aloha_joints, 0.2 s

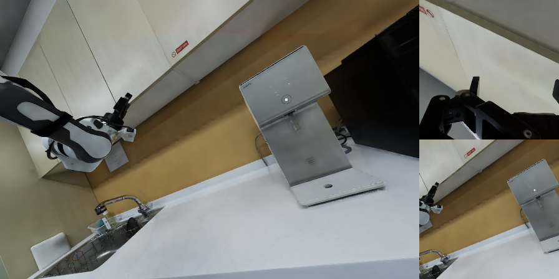R joints 14 -2 21 -116 -136 88 126, 613 194 630, 61 -42 67, 52 85 6, 88. Camera 137 -256 274, 93 36 3, 34 -83 -45
[0.237, -0.027, 0.365, -2.018, -2.375, 1.531, 2.202, 1.00]

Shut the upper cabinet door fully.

[0.235, -0.047, 0.366, -2.046, -2.369, 1.525, 2.212, 1.00]
